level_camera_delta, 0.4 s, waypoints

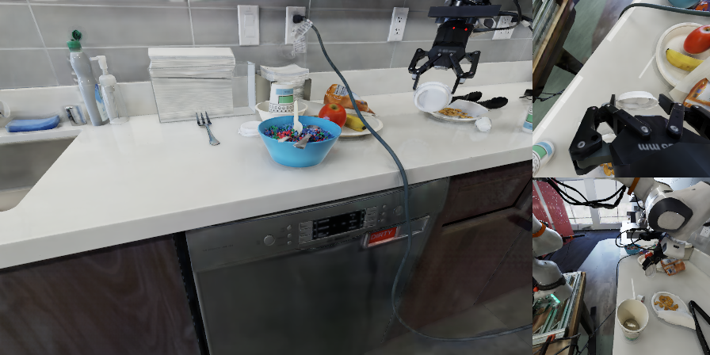R 444 146 707, -25 91 -33, -80 0 60, 87. Camera 248, 0 50 87, 100 0 0

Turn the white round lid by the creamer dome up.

R489502511461501530484
